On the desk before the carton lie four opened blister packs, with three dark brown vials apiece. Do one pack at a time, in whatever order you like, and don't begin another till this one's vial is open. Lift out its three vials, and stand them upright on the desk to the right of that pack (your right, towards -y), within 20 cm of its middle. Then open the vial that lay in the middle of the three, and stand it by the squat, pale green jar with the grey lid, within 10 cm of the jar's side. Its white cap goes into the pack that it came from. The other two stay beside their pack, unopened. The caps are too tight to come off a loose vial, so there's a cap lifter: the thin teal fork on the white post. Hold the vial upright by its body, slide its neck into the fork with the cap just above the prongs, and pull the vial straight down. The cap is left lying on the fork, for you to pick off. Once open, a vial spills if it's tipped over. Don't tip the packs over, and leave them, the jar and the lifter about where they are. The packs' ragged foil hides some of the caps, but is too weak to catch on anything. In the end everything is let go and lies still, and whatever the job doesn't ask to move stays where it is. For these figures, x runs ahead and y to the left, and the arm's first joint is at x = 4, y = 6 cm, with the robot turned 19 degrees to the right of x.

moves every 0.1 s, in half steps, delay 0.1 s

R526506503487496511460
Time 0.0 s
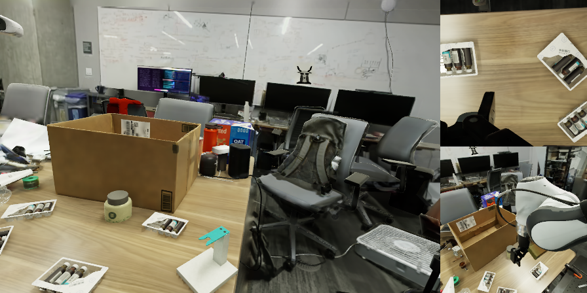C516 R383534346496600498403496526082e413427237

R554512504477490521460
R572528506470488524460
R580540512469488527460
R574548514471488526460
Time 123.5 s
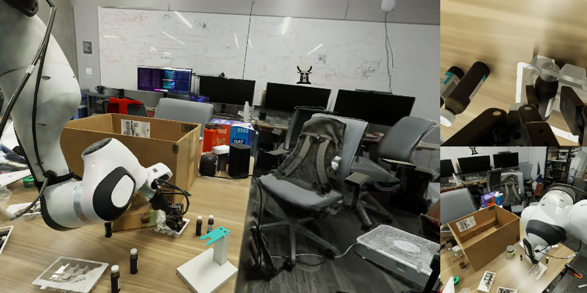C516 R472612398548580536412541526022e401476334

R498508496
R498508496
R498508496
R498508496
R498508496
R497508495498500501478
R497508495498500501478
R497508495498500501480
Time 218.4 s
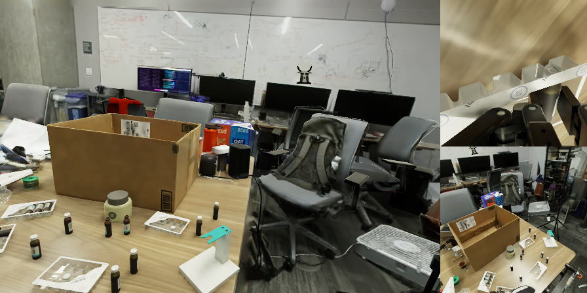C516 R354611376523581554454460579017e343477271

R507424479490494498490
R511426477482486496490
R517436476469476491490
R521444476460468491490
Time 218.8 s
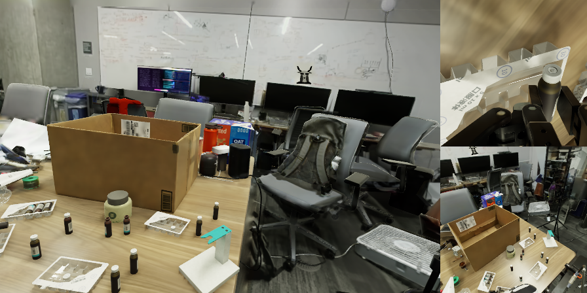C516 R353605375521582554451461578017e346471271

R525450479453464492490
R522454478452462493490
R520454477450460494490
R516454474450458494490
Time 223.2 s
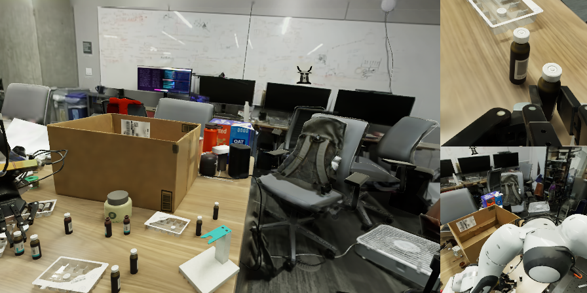C516 R380606364570550449442498419017e379488329

R517510512500490491490
R517510512500490491490
R517510512500488491490
R517510512501488493490
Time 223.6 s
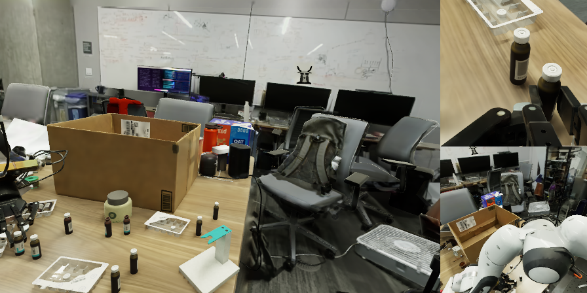C516 R380606364570549448441498419017e379489330

R517510512501488493490
R517508512501488493490
R517508512501490493490
R517508512501490493490
R517508512501490493490
R513506509501490493516
R510504506501490493516
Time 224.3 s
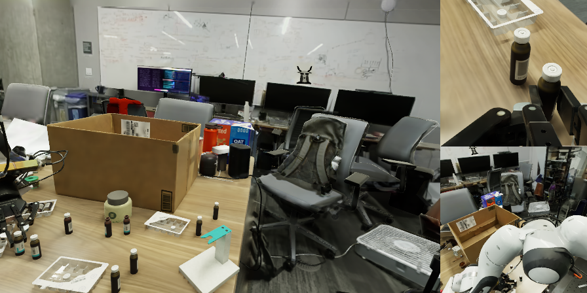C516 R380606364570549448442498419017e379489330

R504502504501490493516
R501496502501490493509
R489478514503490492500
R479462526503490492500
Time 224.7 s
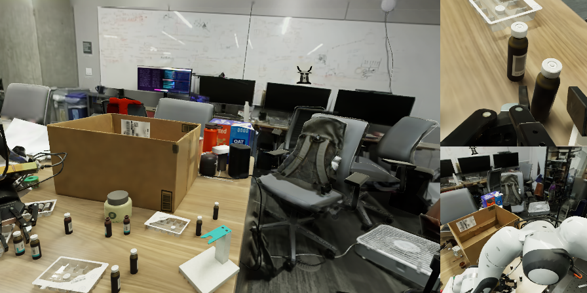C516 R379608364570549448442498419033e378490330

R478444536503490492500
R481430538501488493500
R510424555504484498505
R540418572505478502505
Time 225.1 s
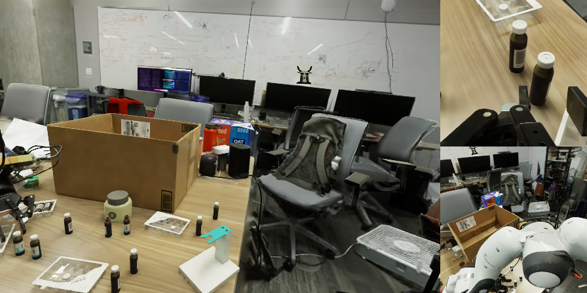C516 R374603368571551451444498417033e377490329

R565436581506476504500
R574458581507476505500
R574478568506478504500
R559486542504482500500
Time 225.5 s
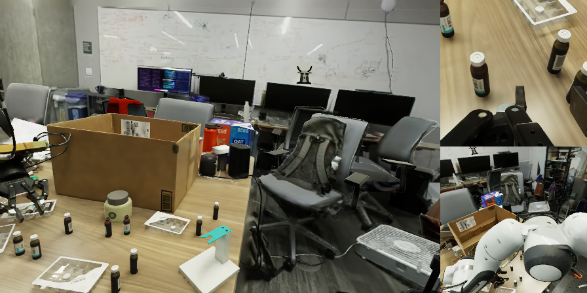C516 R379598380571556458450499413037e379486329

R547498528504482498500
R538502521503484496500
R532504520503484496500
R532502520503484496500
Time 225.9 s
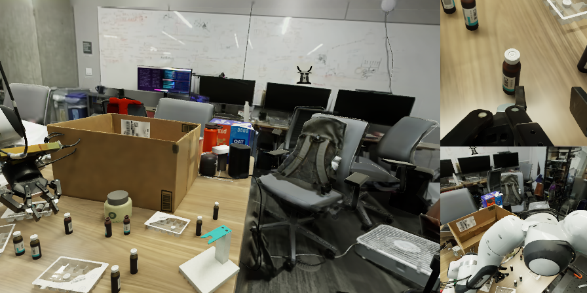C516 R384600384571560462453498412037e382485330

R531502518502486495500
R531500518502486495500
R530502516502486495500
R529502517502488495500
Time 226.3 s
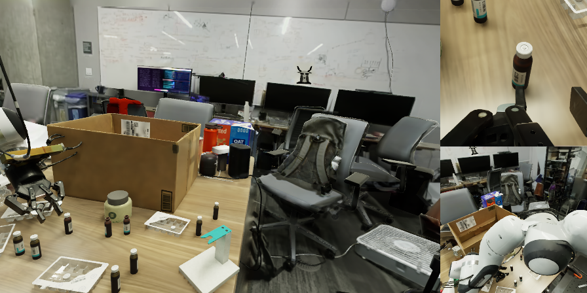C516 R385603386570561464456499410037e382485331

R529502517502488495500
R528498515502488495500
R524494513501488493500
R522488509501490493500
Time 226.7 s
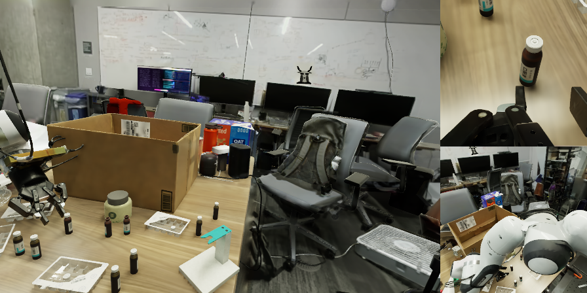C516 R386605387570562465457499410037e383486331

R521486507500490491500
R521486507501490493500
R521486507501490493500
R518486504501492493500
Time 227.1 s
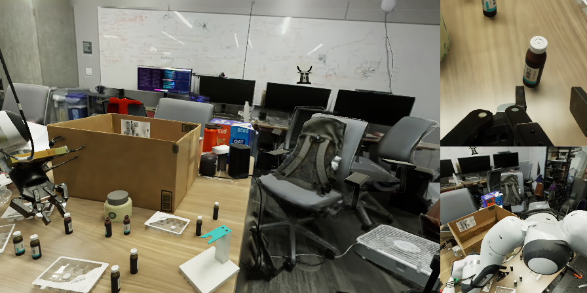C516 R387605388571562466458499409037e383486331

R510486502500494496500
R503486501
R500488500
R499492498
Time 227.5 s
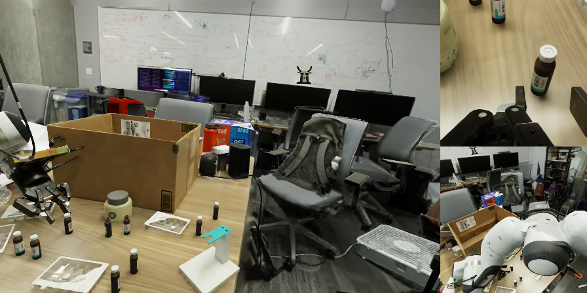C516 R389604388573560469461500408037e382485331

R500496500
hold
hold
hold
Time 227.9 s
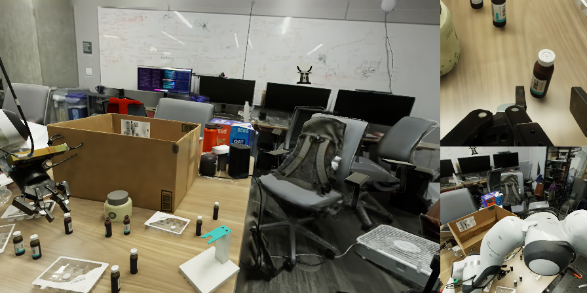C516 R389603388574560469461500408037e382484330

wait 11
R509512496
R519520493
R524526490
R522520491
R521516492
R519512493
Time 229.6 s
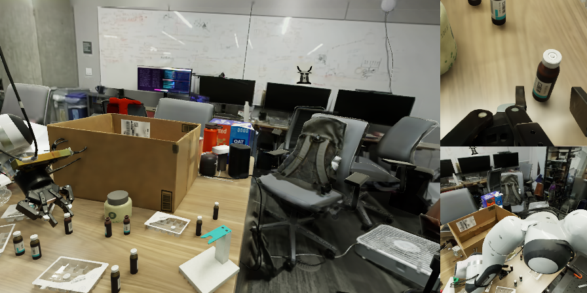C516 R392606387573561468460499408037e383485331

R517512494
R519510493
R519510493
R518510491
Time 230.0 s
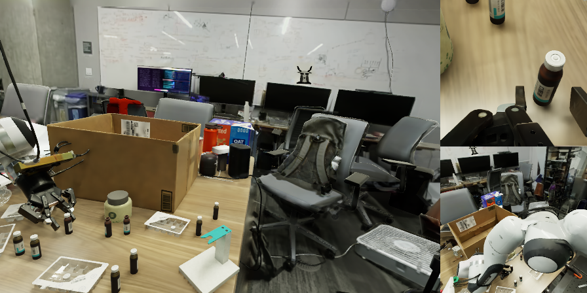C516 R394609386572561468460499408037e384485331

R517508494
R512504496
R508500498
R507498501
